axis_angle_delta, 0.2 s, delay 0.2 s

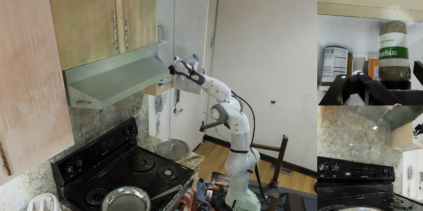R 676 -420 713, 82 -14 -55, 17 99 0, 71. Camera 81 1318 1340, 30 -85 -43, -94 -33 0

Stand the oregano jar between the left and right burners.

position: -0.2 0.2 -0.2; rotation: 0.54 0.84 0.05 0.4; gripper: 3.2
